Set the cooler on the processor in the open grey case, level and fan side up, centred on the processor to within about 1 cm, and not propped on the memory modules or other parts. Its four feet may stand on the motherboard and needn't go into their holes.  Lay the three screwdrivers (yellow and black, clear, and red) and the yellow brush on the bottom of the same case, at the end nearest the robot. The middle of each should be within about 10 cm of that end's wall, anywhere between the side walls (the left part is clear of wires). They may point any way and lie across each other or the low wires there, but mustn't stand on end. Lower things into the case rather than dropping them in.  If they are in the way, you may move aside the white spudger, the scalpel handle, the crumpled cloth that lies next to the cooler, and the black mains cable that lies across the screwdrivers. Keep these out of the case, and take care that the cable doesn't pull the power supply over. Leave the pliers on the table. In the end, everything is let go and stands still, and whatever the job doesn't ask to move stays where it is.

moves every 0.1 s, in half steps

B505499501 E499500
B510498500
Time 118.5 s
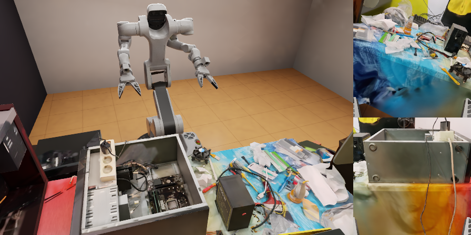C534 R425677569525535410404500474119e401636731 L553679605528536411413471461119e491637756 E500533

B514497499
B518496499
B520494499
B521494499
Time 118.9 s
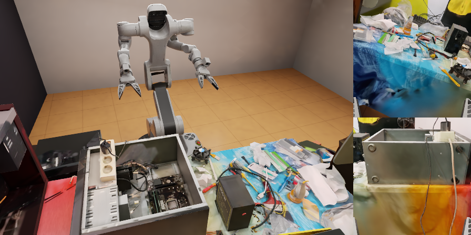C534 R425677566525535410404500474119e402636728 L554679602528536411413471461119e491637754 E500533

B522493499
B522493499
B522493498
B522493498
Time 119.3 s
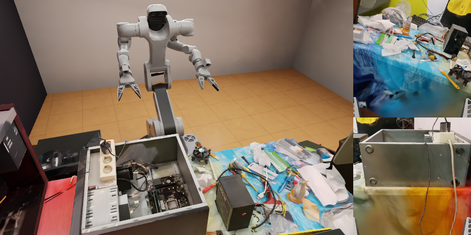C534 R426677560524535410404500474119e402636723 L554679596528536411413471461119e491637748 E500533

B522493498
B522493498
B522493498
B521493498
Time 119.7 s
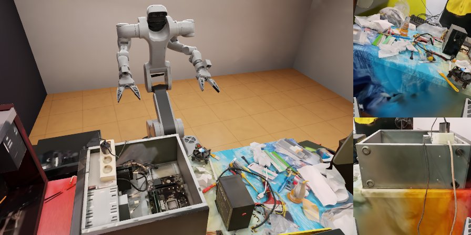C534 R426677556524535409403500474119e403636718 L554679591527536411412471462119e492637743 E500533

B521493498
B521493498
B522493498
B522493498
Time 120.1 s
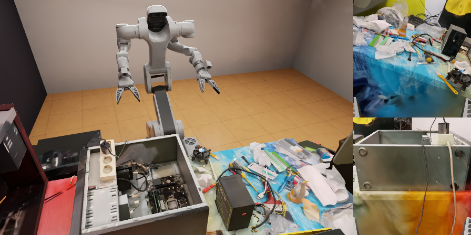C534 R425677552524535409403500474119e403636714 L554679587527536411412471462119e493637739 E500533

B522493498
B522493498
B522493498
B522493498
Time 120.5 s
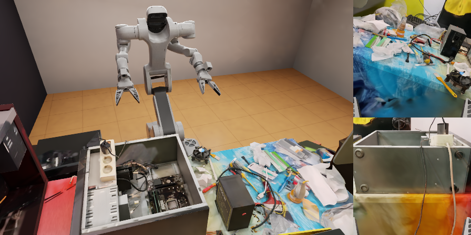C534 R425677546524535409403500475119e404636709 L554679581527536411412471462119e493637733 E500533

B522493498
B522493498
B521493499
B521493499
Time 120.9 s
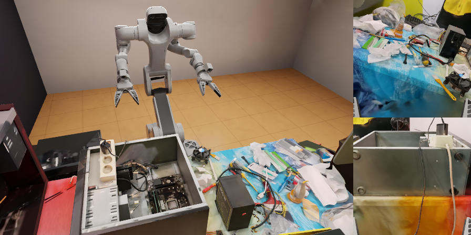C534 R425677541523535409403500475119e404636704 L554679575526536411412471462119e494637728 E500533

B521493498
B521493498
B522493498
B522493498
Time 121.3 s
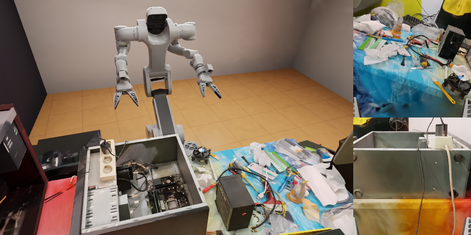C534 R425677537523535409403500475119e405636700 L554679570526536410412471463119e494637723 E500533

B522493498
B522493498
B522493498
B522493498
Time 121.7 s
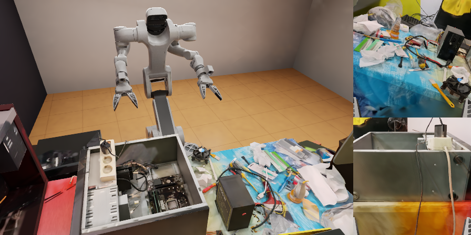C534 R425677532523535409403500476119e405636696 L554679566526536410412471463119e494637719 E500533

B522493498
B522493498
B522493498
B521493498
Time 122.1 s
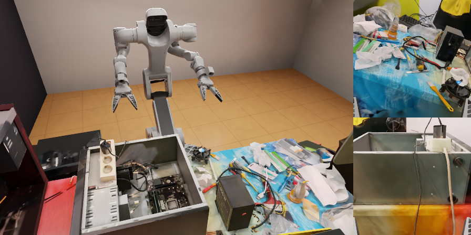C534 R425677528522535409403500476119e405636691 L554679561526536410412471463119e495637714 E500533

B521493498
B521493498
B522493498
B522493498
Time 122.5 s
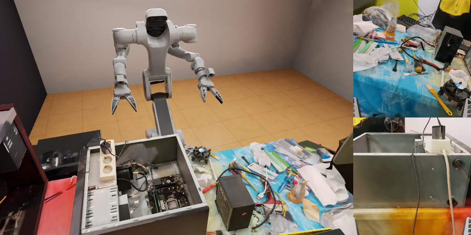C534 R425677522522535409403500476119e406636686 L554679555525536410412471463119e495637709 E500533

B522493498
B522493499
B522493499
B522493498
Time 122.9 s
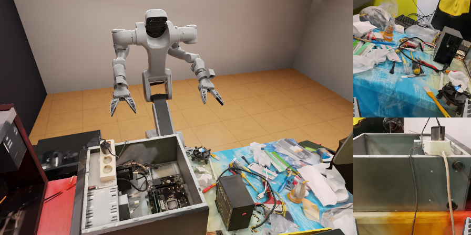C534 R425677518522535409403500476119e406636681 L554679550525536410412471464119e496637703 E500533

B522493498
B522493498
B522493498
B521493498
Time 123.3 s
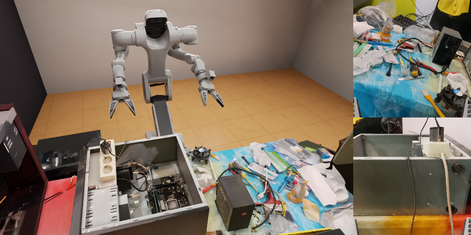C534 R424677513522535409403500477119e406636676 L554679545525536410411471464119e496637698 E500533

B521493498
B521493498
B522493498
B522493498
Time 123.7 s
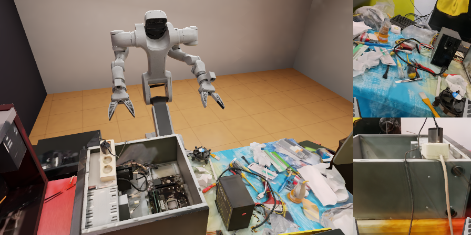C534 R424677509521535409403500477119e407636672 L554679540524536410411471464119e496637694 E500533

B522493498
B522493498
B522493498
B522493499
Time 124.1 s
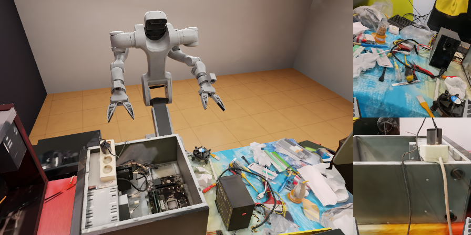C534 R424677503521535409403500477119e407636667 L554679534524536410411471465119e497637689 E500533

B522493499
B522493498
B522493498
B522493498
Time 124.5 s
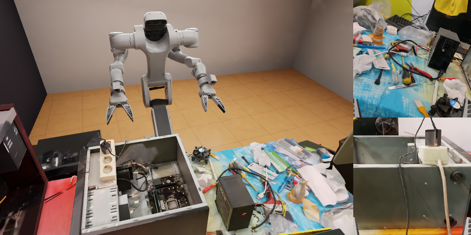C534 R424677499521535409403500478119e407636663 L553679530524536410411471465119e497637684 E500533

B521493498
B521493498
B521493498
B522493498
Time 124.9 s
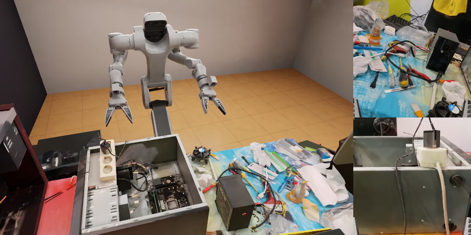C534 R424677495521535409402500478119e407636658 L553679525524536410411471465119e497637679 E500533

B522493498
B522493498
B522493498
B522493498
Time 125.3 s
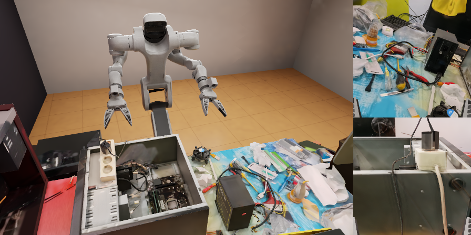C534 R423677490520535408402500478119e408636653 L553679520523536410411471465119e498637674 E500533

B522493498
B522493499
B522493498
B522493498
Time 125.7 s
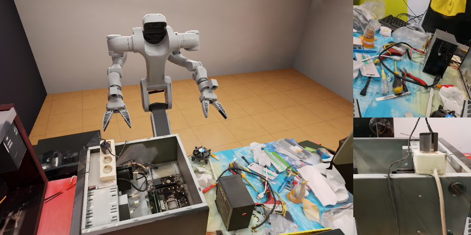C534 R423677485520535408402500479119e408636649 L553679514523536410411471466119e498637669 E500533

B522493498
B522494498
B522494498
B521494498
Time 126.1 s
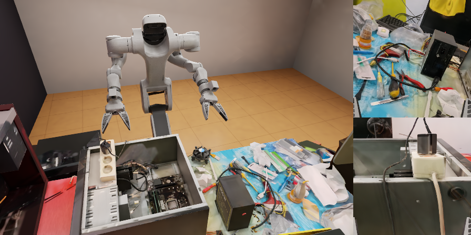C534 R423677480520535408402500479119e408636643 L553679509523536410411471466119e498637664 E500533

B521493498
B521493498
B522493499
B522493498
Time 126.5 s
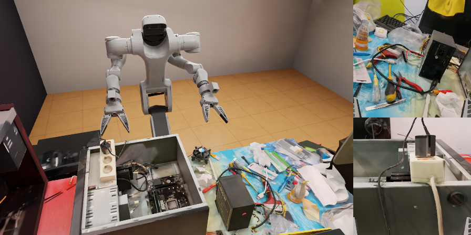C534 R423677476519535408402500479119e408636639 L553679504523536409411471466119e499637659 E500533

B522493498
B522493498
B517494499
B512495499
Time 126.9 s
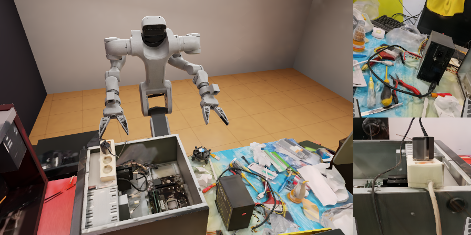C534 R422677470519535408402500479119e409636634 L552679499522536409411471466119e499637654 E500533

B508497499
B505497500
hold
hold
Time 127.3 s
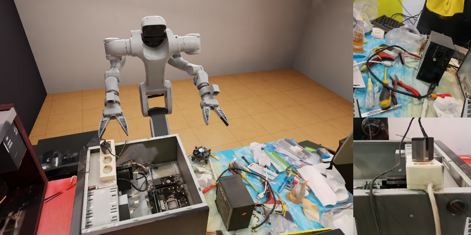C534 R422677469519535408402500479119e409636633 L552679498522536409410471466119e500640652 E500533

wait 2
L518504475513506497490
L533506450526510493490
L528492447522510494495e596654390
L532486437522512493491e627666331
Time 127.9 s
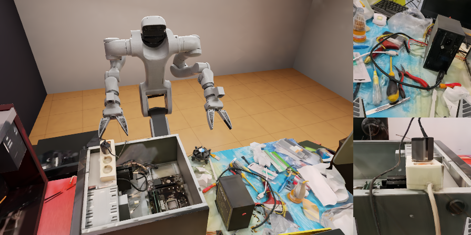C534 R422677469519535408402500479119e408636633 L557683493519549415409477466106e512657640 E500533

L538488430519514486491
L526480444516510491495e710540402
L523488468516506493500e692494446
L534496464528508494490e757440429
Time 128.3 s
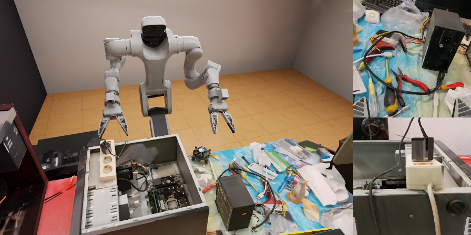C534 R422677469519535408402500479119e408636633 L559681484516553417406482470099e533669625 E500533

L554500450537512490490e854314426
L563500454537510490495e832278431
L580510450548508486491e810214391
L588518443557508484491e754190349
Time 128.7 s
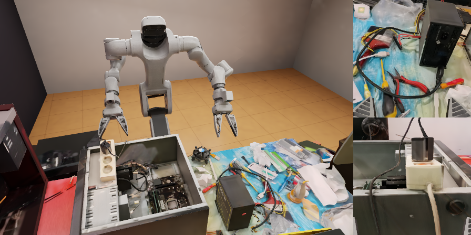C534 R422677469519535408402500479119e408636633 L561681477511561421404486477085e570652619 E500533

L580514450549506484494e679226357
L588508443549506480490e622216336
L585504437550508478490e565214322
L577498437545510479485e538322316
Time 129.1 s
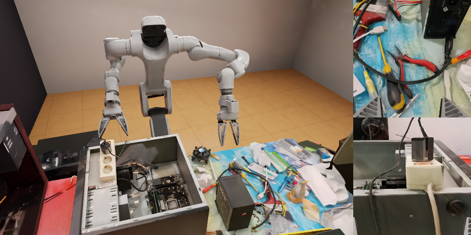C534 R422677469519535408402500479119e408636633 L564690471506581442401495484068e594614595 E500533

L594474435538508476491e519384328
L574470442537494490490e512390341
L561470446539482498495e502356331
L555470453544470505491e491332324
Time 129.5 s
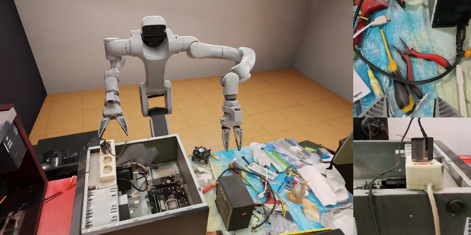C534 R422677469519535408402500480119e409636633 L567696466507589455401500485052e595605576 E500533

L558468461547460508494e472306316
L560468470551452509486e458300315
L568464480552448507489e446298323
L585454486549448500495e440302344
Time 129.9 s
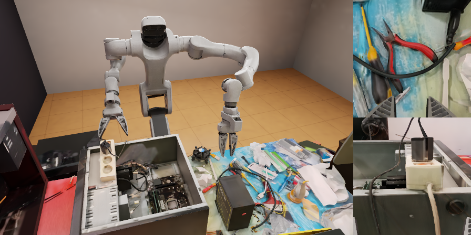C534 R422677469519535408402500480119e409636633 L560701463499595468402492480036e595600562 E500533

L600448491542450495500e437312368
L612440492535452489500e435328392
L613436488525456487500e440350417
L599436478517464487500e446380439
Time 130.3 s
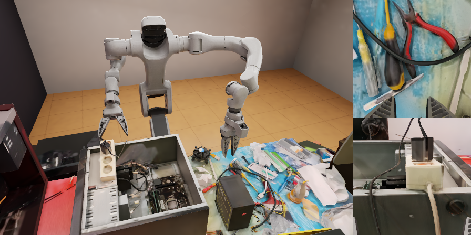C534 R422677469519535408402500480119e409636633 L566703467501600491408497460036e588583545 E500533

L566442469508474491500e456416458
L520458465500488498500
L495490487502494502500
hold
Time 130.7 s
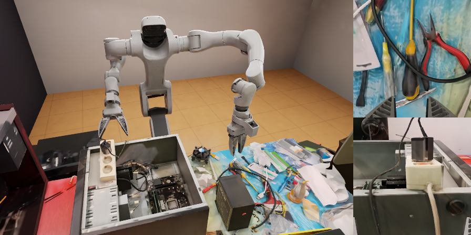C534 R422677469519535408402500480119e409636633 L571697463503600494413500451036e583574539 E500533

Le491486494
Le493486496
L498490491
L497492493
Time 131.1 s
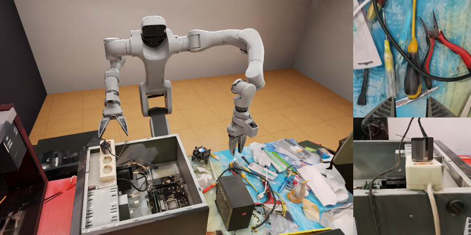C534 R422677469519535408402500480119e409636633 L571697464503600495413500451036e582573538 E500533

L497494495
hold
hold
hold
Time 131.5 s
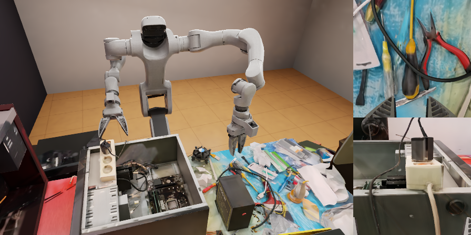C534 R422677469519535408402500480119e409636633 L571697463503600494413500451036e582573538 E500533

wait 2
L500530500
L500560500498502500500
L503580505
L498558508e490512479
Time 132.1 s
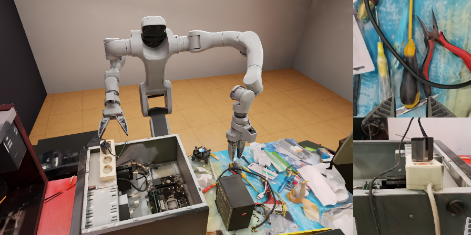C534 R422677469519535408402500480119e409636633 L571705462503600493412499452036e582576537 E500533

L501548506e485508476
L500538492
L501544494
L504548501
